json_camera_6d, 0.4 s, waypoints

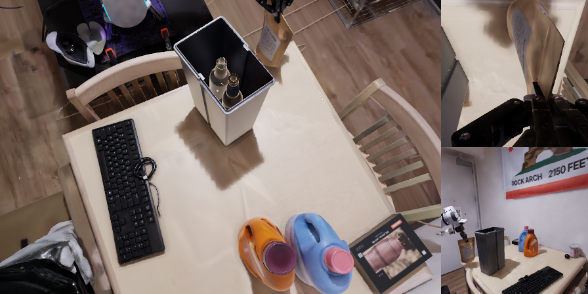R 168 -377 916, 15 54 83, 91 -40 10, 4. Camera 1023, -1 -27 -96
{"arm": {"position": [0.168, -0.377, 0.916], "rotation": [-0.388, -0.735, 0.556, 0.910, -0.403, 0.101], "gripper": 0.004}}

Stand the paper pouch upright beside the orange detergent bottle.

{"arm": {"position": [0.224, -0.259, 0.828], "rotation": [-0.399, -0.727, 0.559, 0.904, -0.413, 0.108], "gripper": 0.000}}
